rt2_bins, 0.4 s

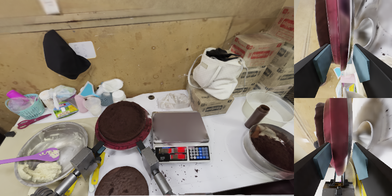R 427 46 134, 87 49 -9, -7 -5 -100, 36. L 426 249 138, 86 -50 -9, -8 4 -100, 36. Base. Camera 73 3 833, 72 0 -70, 0 -100 -1

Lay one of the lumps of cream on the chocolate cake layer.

0 116 121 131 128 127 128 147 112 137 133 128 128 128 146 128 128 128
